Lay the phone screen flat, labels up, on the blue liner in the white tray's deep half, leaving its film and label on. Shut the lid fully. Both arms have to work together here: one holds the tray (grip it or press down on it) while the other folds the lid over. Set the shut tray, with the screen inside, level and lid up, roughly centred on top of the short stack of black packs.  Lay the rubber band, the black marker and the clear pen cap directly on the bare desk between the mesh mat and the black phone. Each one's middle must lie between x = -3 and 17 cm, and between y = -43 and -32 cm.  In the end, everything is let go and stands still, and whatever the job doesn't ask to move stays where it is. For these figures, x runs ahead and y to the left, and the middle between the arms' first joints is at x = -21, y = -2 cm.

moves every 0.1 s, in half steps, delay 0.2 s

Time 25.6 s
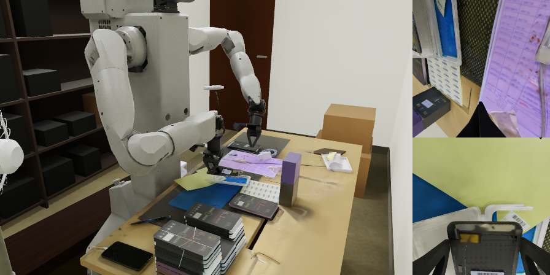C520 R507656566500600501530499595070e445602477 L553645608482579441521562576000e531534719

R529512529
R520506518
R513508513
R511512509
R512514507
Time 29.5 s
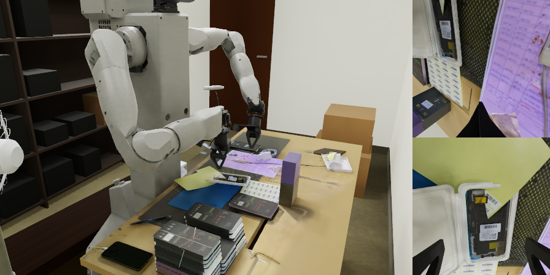C520 R514649568504599515527485595080e447598474 L552647607484578440522562575000e531536719

R495484428514504495500 L453526459498502504500
R494490441512502497500 L452530455
R494494466508500497500 L445534451497500502500
R495496486 L442530450
L460522469
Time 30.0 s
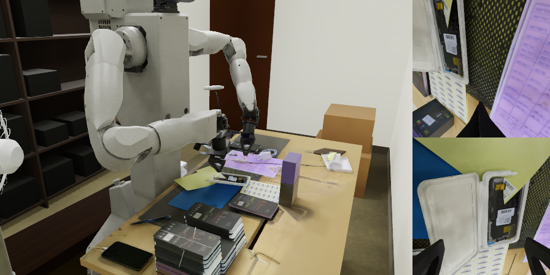C520 R513645553509595529527470591080e433591462 L542654596483577439521563574000e534545715

R499498506 L471518476
L474516476
L475516478
L474514479
L477512484
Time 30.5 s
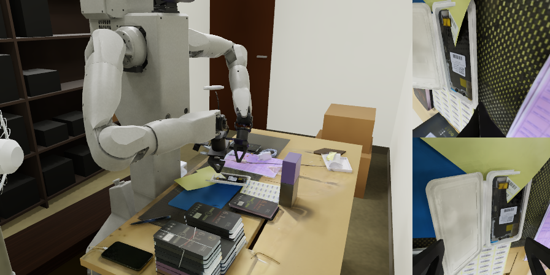C520 R513645553509595529527469591080e431590460 L535658590483577438521564574000e536552712

L483510490498500501500
L486508490
L486508490
L486508490
L486508490
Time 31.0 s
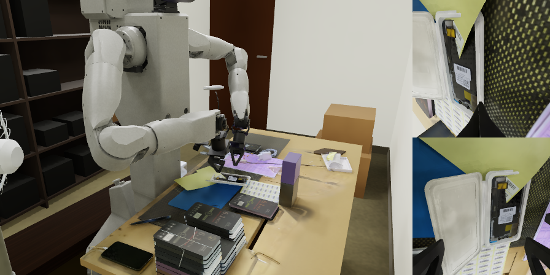C520 R513644554509595530527469591080e431591461 L531660587482576438520565574000e536556710

L489508495
L493504497
hold
hold
hold
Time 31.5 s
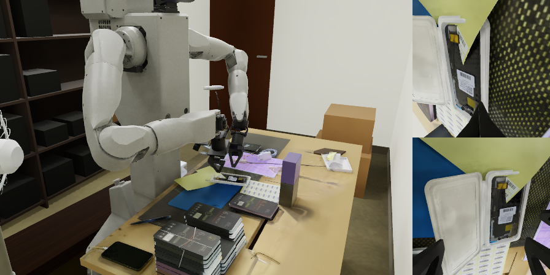C520 R513644554509595530527469591080e430590460 L529661585482576438520565573000e537558709

hold
R497504485504500499460 L498506497
R494510470511500498460 L498508494
R491518441514502495460 L494510487
R486530415515504497460 L495512486
R480534421513504501470 L497512488
R486544430512506499488 L497514485498502501500
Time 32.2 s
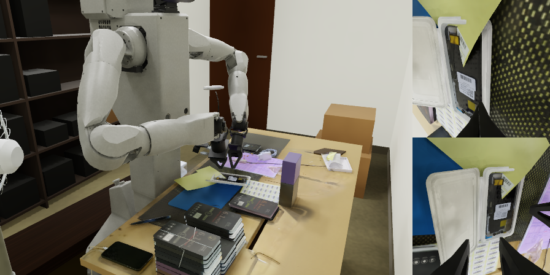C520 R513644550512591539523459588021e425589458 L529662584482576438520565573000e537560708

R490548439513504498500 L496516483
R489538459507502500500 L497512488
R494542477 L496508491
R501544494 L499510496
R503546498e511502502 L499510496
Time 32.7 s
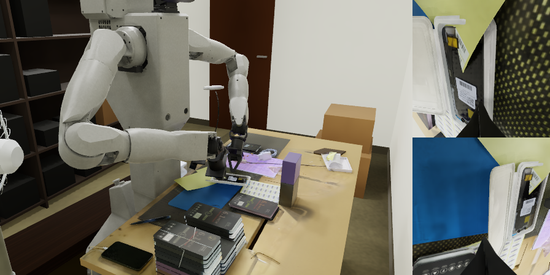C520 R511653536515587548523450583000e412586455 L528665580481576437521565573000e538564706

R502536511e517500500 L499510498
R503524512 L499506498
R518510505 L500506500
R514508503 L500506500
R507514503 L500506500
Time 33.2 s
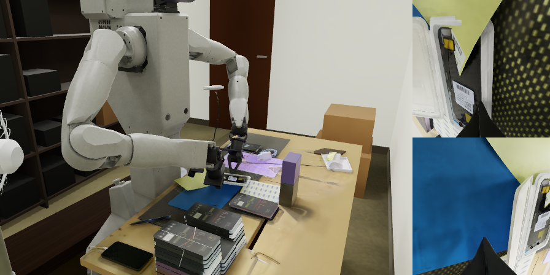C520 R510662539513587548523450583000e414588456 L528667580481576438521565573000e538565705

R505514507e515496497 L500506500
R506514508e518494498 L500506500
R505510507 L500506500
R512500497 L500506500
R510498493 L499506503
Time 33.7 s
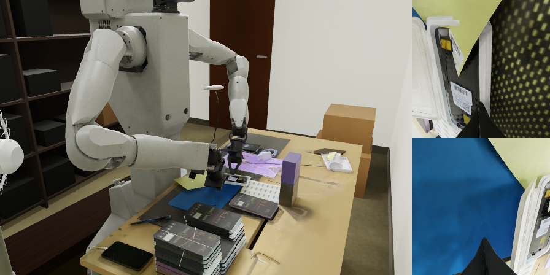C520 R510665541513587548524450584000e416588456 L528668580481576437521566573000e538566704

R505502494 L499504503
R504502492 L499504503
R504502492 L499504503
R504500495 L499504503
L499504503
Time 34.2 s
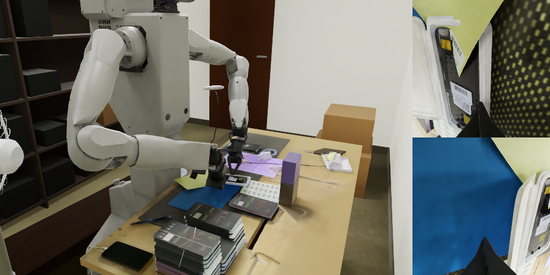C520 R511665541513587548524450583000e417588456 L528668579481575437521566572000e538566704

L499504503
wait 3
R502480506500502500500
R506462513500504500500
R512444528
R514436541
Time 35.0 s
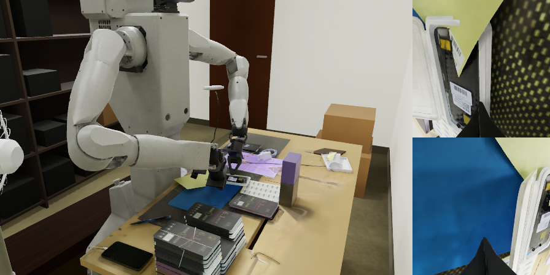C520 R512662541514587547526451583000e418588456 L528668579481575437521566572000e538566704

R509458530
R509468538
R507472539
R510472547504498499500
R512470560508496497500
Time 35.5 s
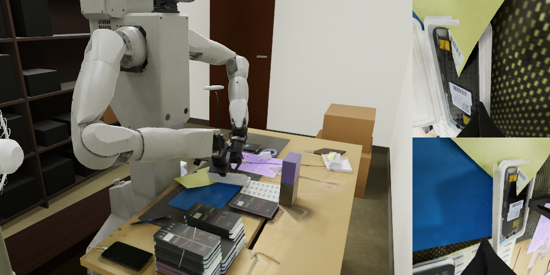C520 R515653547515588546527452583000e423587457 L528668579481575437521566572000e538566704

R512480557508498497500
R512486557509498499500
R511494555509500499500
R513500554509500499500
R510510554509498499500
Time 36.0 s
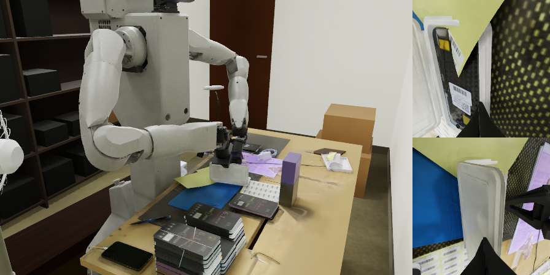C520 R519647559517584551524446580000e429590460 L528668579481575437521566572000e538566704

R509518552509498499500
R509524552509500499500
R508530550509500499500e505538535
R504536545509498499500e500538536
R500540546509498499500
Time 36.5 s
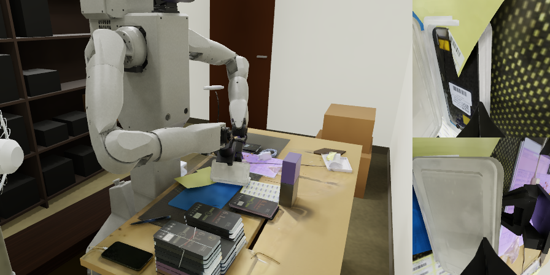C520 R523650569519580557523440577000e433595465 L528668579481575437521566572000e538566704

R499542537507498500500 L500496500
R500542532 L500492500
R496534522 L501486502
R492522517 L502480503
R496512512 L505476514
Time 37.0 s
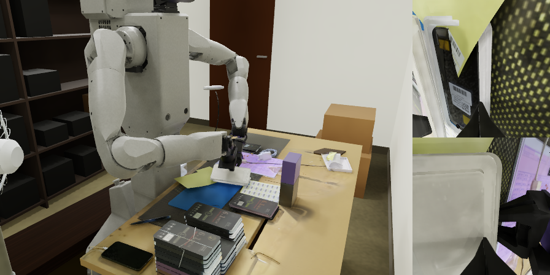C520 R526659577520577560522436574000e434602472 L527668579482576437521565573000e537565705

R497510507 L511472524
R497514509 L514466524
R493520512 L515462519
R493528512 L510458508
R492530513 L508458502
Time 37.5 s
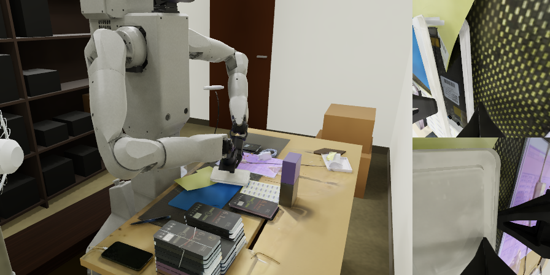C520 R527661578520577561522436574000e435603473 L529666588482578440521563575000e536560708

R492528510 L504466492494502499500
R492522510 L505474487493502500500
R491514508 L505478482493500500500
R493508507 L506480481493500500500
R493496507 L506480481494500499500
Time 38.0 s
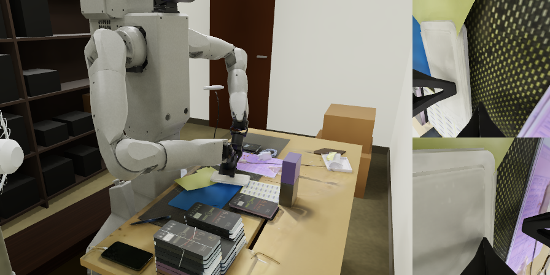C520 R526667578520577561523436574000e435605475 L529663591481578441521562575000e536556711

R493488507 L508480483494500499500
R489474495 L503484486
R487466485 L502490492
R488476486 L502496496
R493490471 L503498498
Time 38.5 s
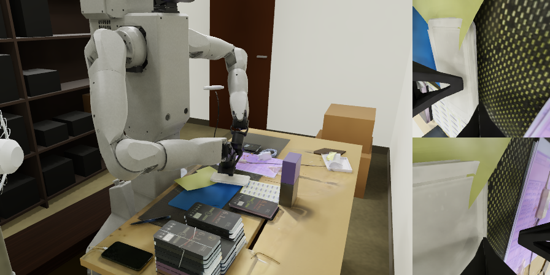C520 R524663580519576562522435573000e434604474 L529661589481577439521564574000e536556711

R489494473
R488494475
R490492478
R493492483
R491492487e484498494
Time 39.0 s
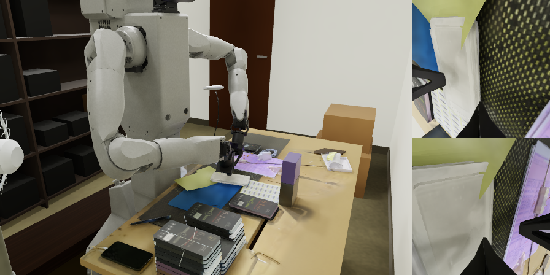C520 R523662574519577561523436573000e431602471 L530661589481577439521564574000e536556710

R491494487e482500495
R491494487
R486500490
R484502498
R489502502
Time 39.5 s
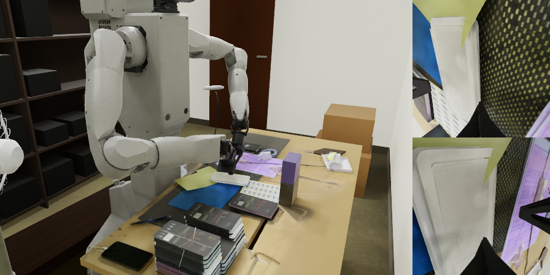C520 R524658569521577561522436573000e429600469 L530661588481577439521564574000e536556710

R492502506
R492502506
R492502506
R492502506
R492502506
R493502505
hold
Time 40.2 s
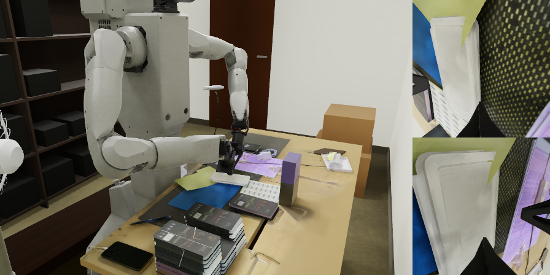C520 R523659569520577561522436573000e429600468 L530661588481577439521564574000e536556710

hold
hold
R498504489502500499528 L500500500500500500528
R494508477503498498528 L499500498500500500528
R491516455503498498521 L498502497498500501522
R488524440502498499500 L497506495498500501505
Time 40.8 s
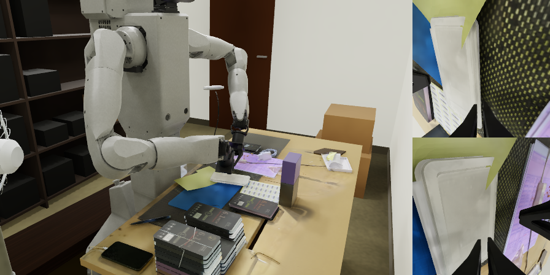C520 R522659569519575563520434572024e427600467 L530661588481577439521564574023e536556710

R493522451 L498504497
R497528471 L493518486498500501500
R501528487500500500500 L490528478
R501522497 L488524479497500499500
R502516503e513496498 L486518483
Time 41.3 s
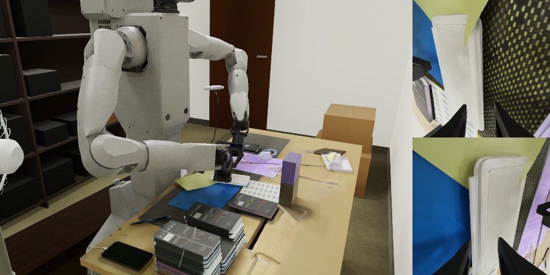C520 R520664559519574564520433572027e422597464 L530663585481575437521566572027e536558709

R504510509e518494498 L487520487498500501500
R506508513 L489520488
R518496505 L490516490
R513500508 L489510491
R511500509 L490508490
